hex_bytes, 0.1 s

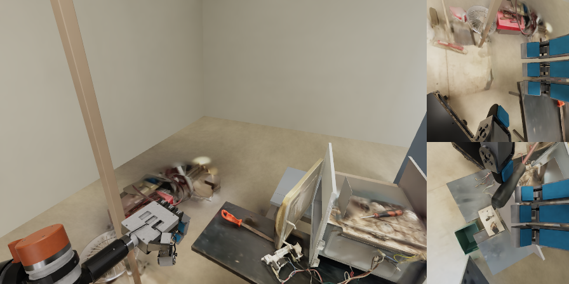R 612 247 369, 13 97 -19, -1 -19 -98, 8, tips -99 -70 133, -90 -97 126, -56 -99 108, -31 -113 103. L -124 562 418, -9 99 5, 4 -5 100, 41, tips -100 64 136, -102 120 137, -74 133 135, -44 142 127. Base. Camera 675, 0 43 90, 100 -1 0

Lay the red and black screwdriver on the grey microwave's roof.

7DF7C07ED8077FE7D4F33800800800800800800800800800800800800800800800800800800B7B800800800800800800800800800800800800800800800
